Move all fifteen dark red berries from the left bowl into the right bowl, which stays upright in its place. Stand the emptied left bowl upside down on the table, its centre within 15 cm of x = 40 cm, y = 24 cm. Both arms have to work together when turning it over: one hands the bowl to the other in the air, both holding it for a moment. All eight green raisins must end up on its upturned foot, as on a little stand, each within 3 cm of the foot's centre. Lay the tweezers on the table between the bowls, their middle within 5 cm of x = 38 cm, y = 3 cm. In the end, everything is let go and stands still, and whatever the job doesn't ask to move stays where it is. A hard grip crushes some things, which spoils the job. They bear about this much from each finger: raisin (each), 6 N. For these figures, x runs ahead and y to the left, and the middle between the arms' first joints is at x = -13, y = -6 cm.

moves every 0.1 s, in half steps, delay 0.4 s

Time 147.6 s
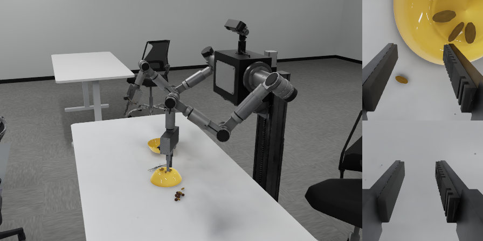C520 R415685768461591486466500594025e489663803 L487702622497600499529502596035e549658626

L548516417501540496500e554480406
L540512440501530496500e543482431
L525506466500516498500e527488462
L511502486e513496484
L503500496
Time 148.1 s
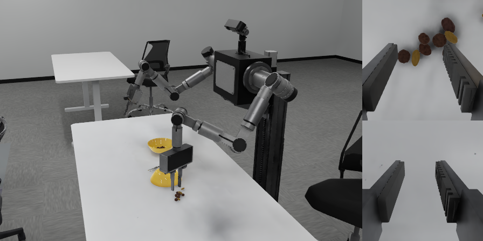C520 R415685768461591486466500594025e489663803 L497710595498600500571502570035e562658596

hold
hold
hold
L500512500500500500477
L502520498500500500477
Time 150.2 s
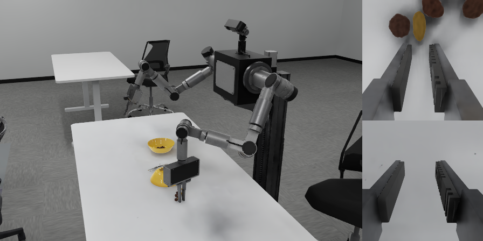C520 R415685768461591486466500594025e489663803 L501720588499600500578501562014e569658589

L497500504
L497500504
L497500504
L497500504
L497500504
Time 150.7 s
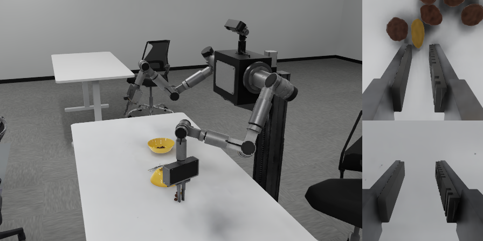C520 R415685768461591486466500594025e489663803 L501721589500600500578500562014e569658590

L495500503
L495500503
L497500506
L497500506
L495500503
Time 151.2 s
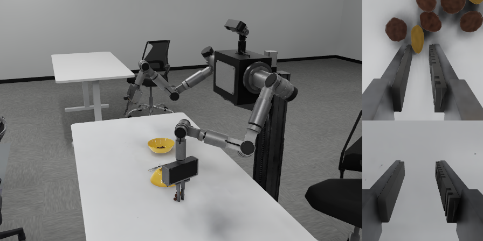C520 R415685768461591486466500594025e489663803 L500721590500600500579500562014e568659590

L498500502
hold
hold
hold
hold
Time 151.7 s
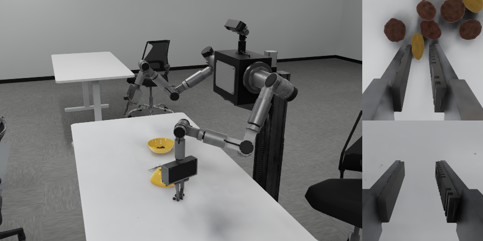C520 R415685768461591486466500594025e489663803 L499721591500600500578500562014e567658591

L498500500500500500494
L498500500500500500494
hold
hold
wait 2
L500488500
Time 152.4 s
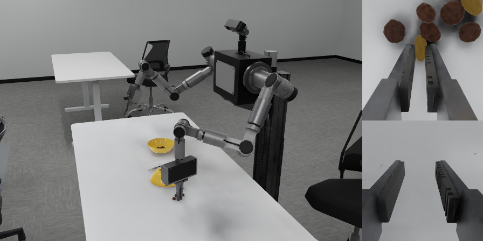C520 R415685768461591486466500594025e489663803 L499721591500600500578500562008e567658591

L500476500
L502456500
L500440500
L498434500
L500436500
L498462500
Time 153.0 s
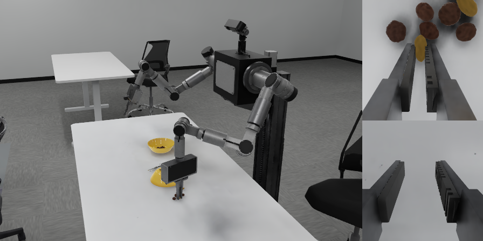C520 R415685768461591486466500594025e489663803 L499717592500600500579500562008e566657590

L498490500
hold
hold
hold
hold
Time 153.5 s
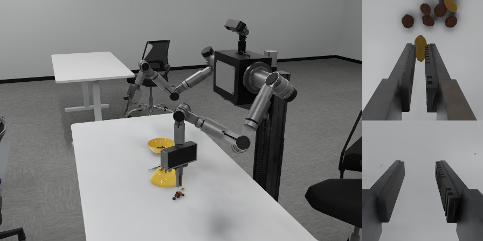C520 R415685768461591486466500594025e489663803 L499704591499600500579501562008e563653589

L488502530502512498500e485498514
L458504606504542499500e450494548
L431498686504574499500e418486589
L426484722502588500500e406474613
L439472704497580504500e419466609
L464474636497554506500e452474574
L486486552500522502500e482488529
L499498508
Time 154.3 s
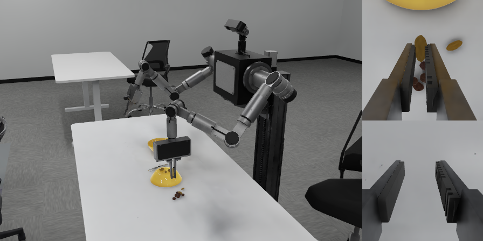C520 R415685768461591486466500594025e489663803 L490705618502600502596497528008e553651600

hold
hold
hold
L499510496
L497518493
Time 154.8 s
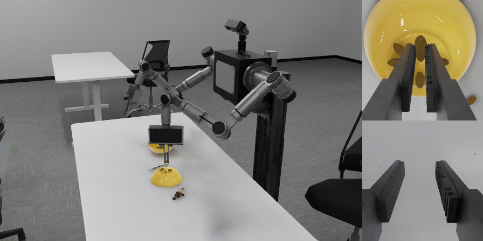C520 R415685768461591486466500594025e489663803 L483701642500600501600500496008e543647614

L497520493
L499518494
L501512496
L500508500
L500508500
L500506500500500500506
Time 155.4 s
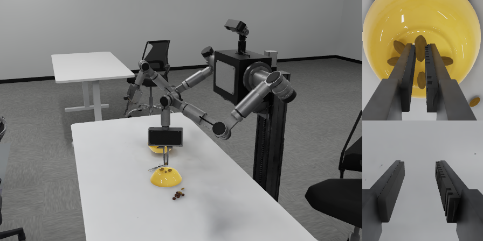C520 R415685768461591486466500594025e489663803 L483703641500600501600500496008e543647614

L500502500500500500506
hold
hold
hold
hold
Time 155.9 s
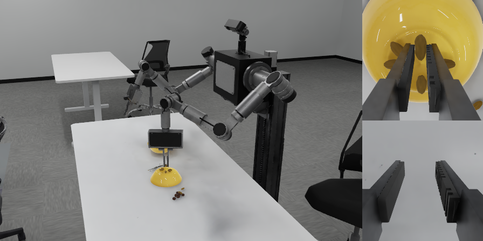C520 R415685768461591486466500594025e489663803 L483705640500600501600500496011e544648614

L500488500
L500476500
L500466500500500500524
L498458500500500502524
L498474500500500502514
L500494500
hold
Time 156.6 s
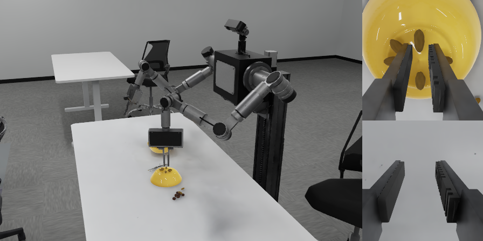C520 R415685768461591486466500594025e489663803 L483703640500600501600500496017e543647614

hold
L501506482e504502491
L509526428502500498500e523512462
L521546366503498496500e546524429
L537556322e566526411
L545548315e573522412
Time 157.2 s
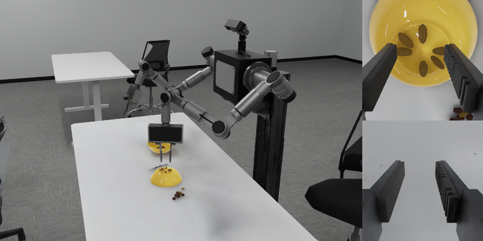C520 R415685768461591486466500594025e489663803 L482698640499600500600501496037e542645613

L548536332498500502500e569514423
L537520391e548508450
L516508456e520502481
L503500493
L500500502
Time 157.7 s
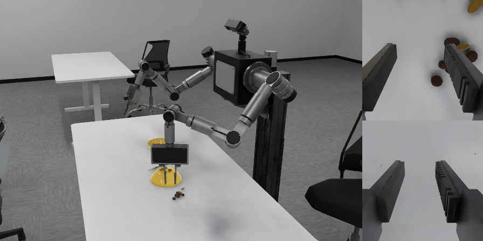C520 R415685768461591486466500594025e489663803 L490709601500600501600500496037e555650595

hold
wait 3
L502512502498500500488
L502524502498500500488
L501528504500500500493
L502520502
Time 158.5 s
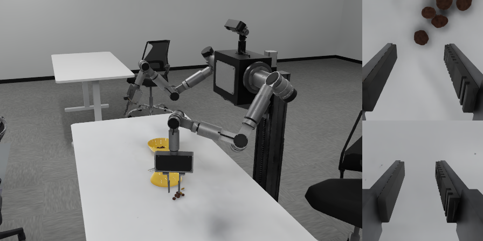C520 R415685768461591486466500594025e489663803 L493711591500600500600500496037e561651590

L502518500
L500518500
L500518500
L500516500
L502512500
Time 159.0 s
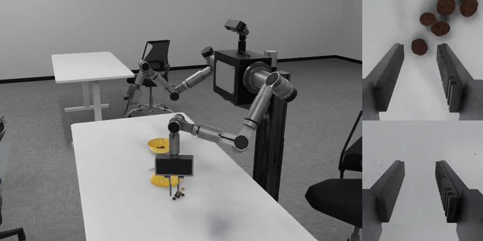C520 R415685768461591486466500594025e489663803 L494715592500600500600500496026e562653590

L500508500
L500504500500500500484
L500500498500500500484
L500500498500500500492
hold
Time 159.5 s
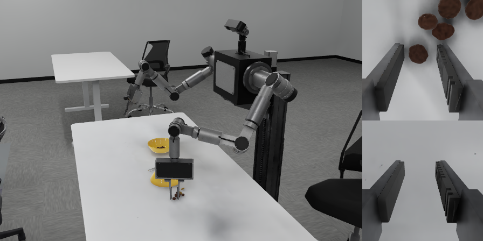C520 R415685768461591486466500594025e489663803 L494720592500600500600500496025e562654591

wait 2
L500488500500500500506
L500476500
L500446500
L500418500
L498408500
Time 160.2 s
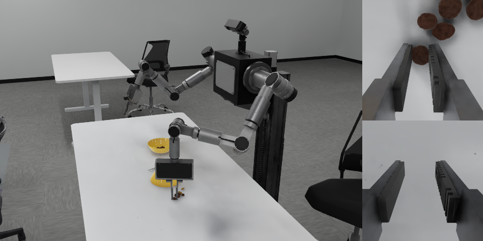C520 R415685768461591486466500594025e489663803 L494720592500600500600500496013e562654591

L498408500
L498408500
L498408500
L498408500
L498408500
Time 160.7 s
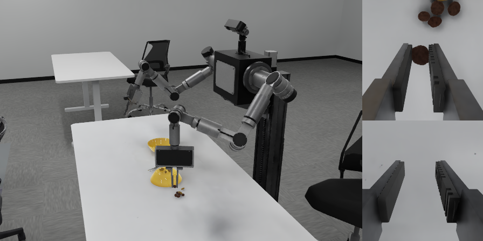C520 R415685768461591486466500594025e489663803 L494703592500600500600500496013e559649589

L498446500
L498484500
hold
hold
hold
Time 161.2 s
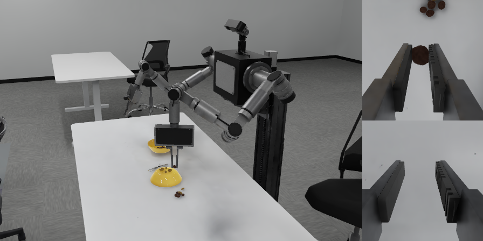C520 R415685768461591486466500594025e489663803 L494680592500600500600500496013e553638588

L497504507e497504504
L487516528500496500500e491508515
L473532556500492502500e484516532
L460546584500490502500e475522546
L453556611500490502500e470524562
L448560637501488504500e468526575
L450562658503486507500e470528584
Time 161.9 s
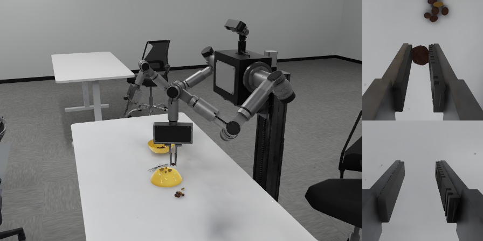C520 R415685768461591486466500594025e489663803 L493680594500600500600500497013e552637589

L455558677502486511500e473526593
L460550690504488513500e475522601
L467540699508488514500e480518606
L474526705509488516500e484512607
L482512704513490517500e491506604
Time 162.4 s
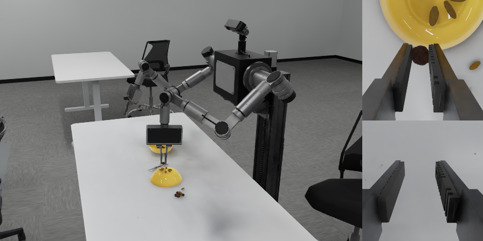C520 R415685768461591486466500594025e489663803 L479696630495600501599505511013e544644609

L492498696515492517500e496502597
L499486681515492517500e500496587
L503480659515494515500e502494576
L505478625514494511500e503492560
L507480595511496508500e504494545
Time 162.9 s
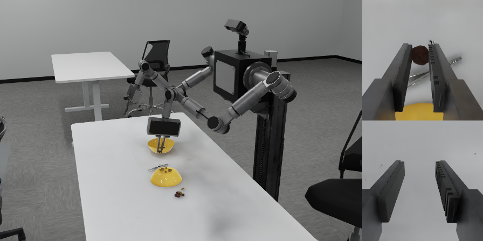C520 R415685768461591486466500594025e489663803 L472703678482598507596516523013e539648633

L505486552507498505500e503496525
L502494521e502500509
hold
hold
hold
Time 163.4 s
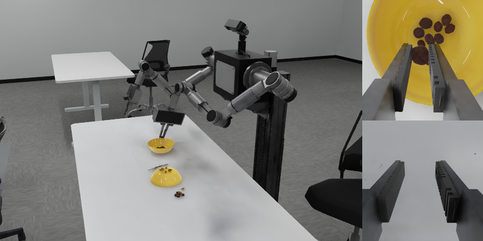C520 R415685768461591486466500594025e489663803 L473698717470593518592524532013e540646652

hold
L502512500
L506524501
L510528502
L508528500e530536526
L508528500e535538533
L511528504
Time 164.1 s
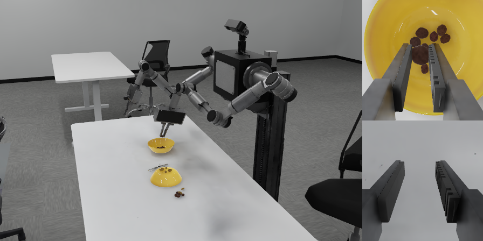C520 R415685768461591486466500594025e489663803 L473699719469593519592524532013e541647653

L509526504
L506524501
L506522501e526522523
L506520501e529522530
L507518503
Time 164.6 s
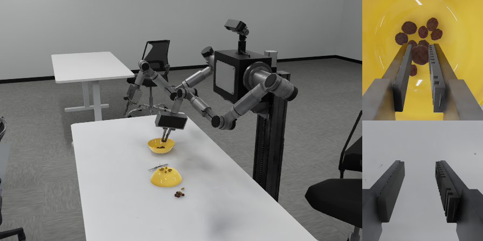C520 R415685768461591486466500594025e489663803 L475707719469593519591524533013e546654656

L504514501
L502506500500500500514
L500502500500500500507e506502509
Le506502509
hold
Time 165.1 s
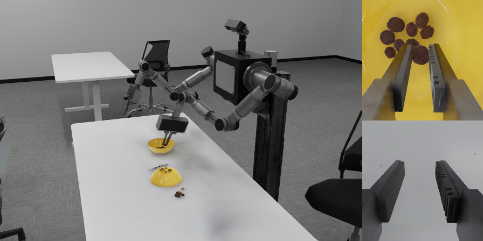C520 R415685768461591486466500594025e489663803 L477712719469593519591524533013e551659659

hold
hold
hold
L503488496
L505476495
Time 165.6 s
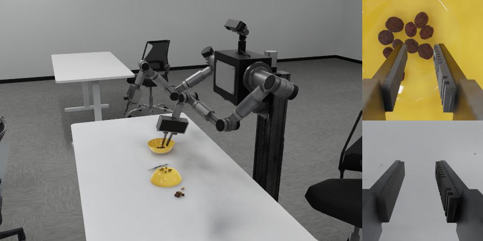C520 R415685768461591486466500594025e489663803 L477712719469593519591524533021e552659660

L505466493500500500529
L506462491500500500529
L503478494500500500519e502498509
L500494498500500500506e506502511
hold
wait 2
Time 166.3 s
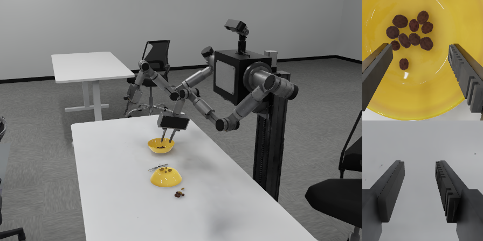C520 R415685768461591486466500594025e489663803 L478706718469593519591524533046e551659660

hold
L497500495500498500500e500498500
L486498479500490500500e498498498
L474494456502478498500e495498493
L463490434505468497500e494498491
L454490410505460497500e494496487
L451490391505452497500e493496484
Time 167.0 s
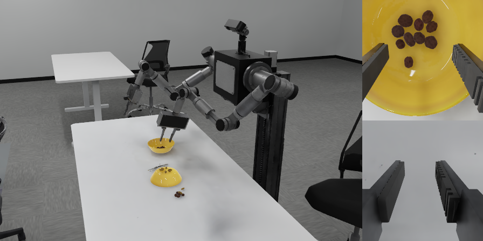C520 R415685768461591486466500594025e489663803 L477705717468593519591524534049e552659661

L452488373507444495500e491496482
L457488358509436496500e492494480
L468492345509432494500e492494480
L481496340509430494500e490492480
L495498332510424492500e490492478
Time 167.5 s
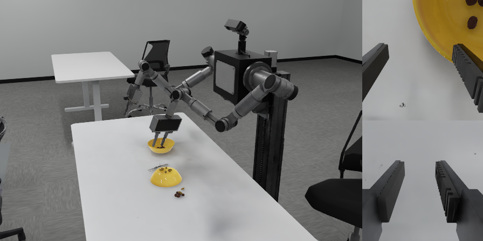C520 R415685768461591486466500594025e489663803 L467703694467594511573518565049e551658658

L511502333510422492500e490492480
L526504338512422492500e492492480
L545510348512424490500e491490482
L557512360512426488500e491488484
L565516380512428488500e491488484
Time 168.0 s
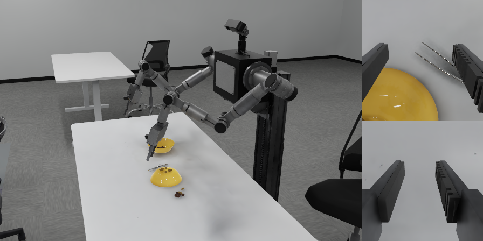C520 R415685768461591486466500594025e489663803 L462702652470595498517507598049e548657653

L570516395512430488500e493490484
L573518412512436488500e492490486
L574518428510442488500e494490489
L569516446510450488500e495492493
L560514460510458490500e495492493
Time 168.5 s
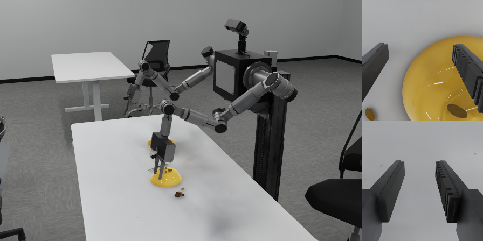C520 R415685768461591486466500594025e489663803 L476706615484599493449498586049e546655648

L550510473507464493500e497494495
L535508484505476495500e498498500
L520506490503486496500e498498498
L507502497e500498500
hold
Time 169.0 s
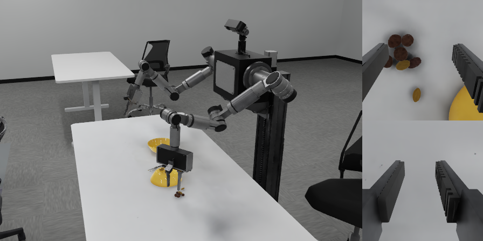C520 R415685768461591486466500594025e489663803 L494711599497600498415499553049e545652645

hold
hold
hold
L498512500500504500488
L496524501500508500488
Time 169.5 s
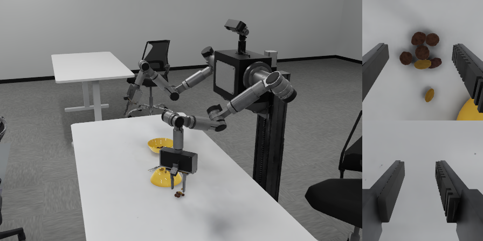C520 R415685768461591486466500594025e489663803 L498712597499600500410500544049e545652645

L495528503500510500494
L498520502500506500500
L500518502
L500518502
L500518500
L500516500
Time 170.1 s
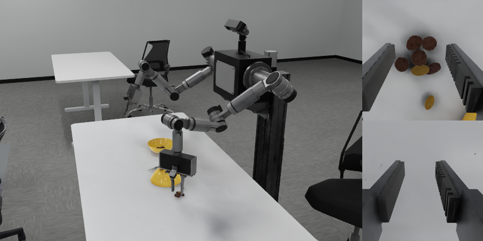C520 R415685768461591486466500594025e489663803 L497715597499600500412500548039e545653645

L500512502
L500508502
L500504500500500500480
L500502500500500500480e503506493
L500500500500500500488e503506493
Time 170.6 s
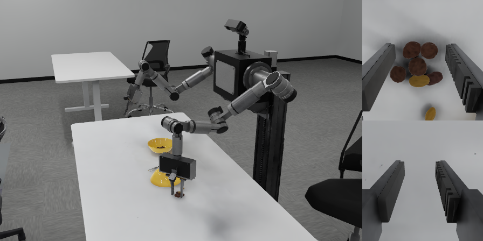C520 R415685768461591486466500594025e489663803 L497719597499600499413500549039e546654645

L500500500500500500494
L500500502500500500494
L500500500500500500494
L500488500500500500504
L500476500
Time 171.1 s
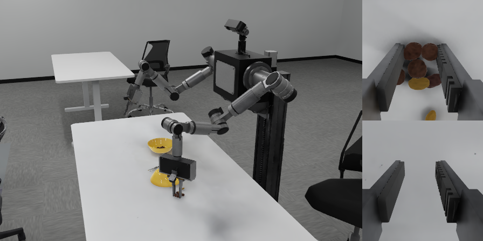C520 R415685768461591486466500594025e489663803 L497720597499600499413500549024e547655644

L500460500
L498446500
L498464500
L500490498
L500500500
hold
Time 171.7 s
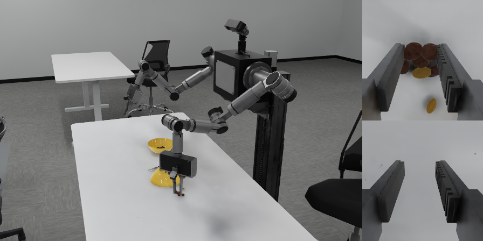C520 R415685768461591486466500594025e489663803 L497715597500600500413500549024e546654644

hold
L496498501500502500500e500500498
L482494507497506504500e500500498
L463490513495514507500e500502502
L447486525494520509500e500500502
L431482540494526511500e499502504
L421478554491532515500e501502506
